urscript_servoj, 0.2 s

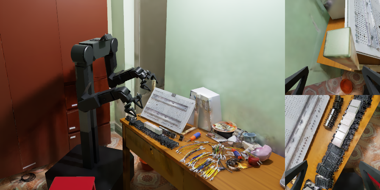R joints 1 -4 4 -114 -6 -13 75, 385 -158 141, 60 12 -79, -12 -96 -24, 95. L joints -5 -19 -5 125 2 -14 -66, 373 216 205, 78 -3 -62, -35 -85 -39, 99. Camera 970 -1741 874, -31 89 -34, 94 33 0
servoj([0.0242, -0.0630, 0.0730, -1.9945, -0.1022, -0.2350, 1.3127]) # right
rq_move(14) # right
servoj([-0.0854, -0.3390, -0.0938, 2.1795, 0.0331, -0.2436, -1.1442]) # left
rq_move(3) # left

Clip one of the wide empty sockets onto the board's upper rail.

servoj([0.0149, -0.0894, 0.1053, -1.9628, -0.1022, -0.3254, 1.4282]) # right
rq_move(32) # right
